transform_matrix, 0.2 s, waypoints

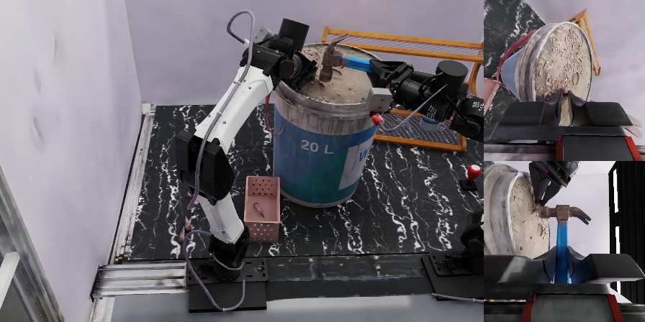R 227 -36 438, 64 76 7, -3 -7 100, 25. L 290 97 390, 83 -30 -47, 23 -59 77, 14. Camera -738 297 997, 76 -3 -65, -4 -100 0
right matrix: -0.764 -0.029 0.645 0.227 0.645 -0.071 0.761 -0.036 0.023 0.997 0.073 0.438; gripper: 0.025
left matrix: 0.514 0.225 0.827 0.290 0.746 -0.594 -0.302 0.097 0.423 0.772 -0.474 0.390; gripper: 0.014

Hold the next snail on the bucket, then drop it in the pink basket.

right matrix: -0.764 -0.082 0.640 0.233 0.640 -0.217 0.737 -0.043 0.078 0.973 0.218 0.492; gripper: 0.000
left matrix: 0.482 0.223 0.847 0.281 0.768 -0.573 -0.286 0.111 0.422 0.789 -0.447 0.407; gripper: 0.000
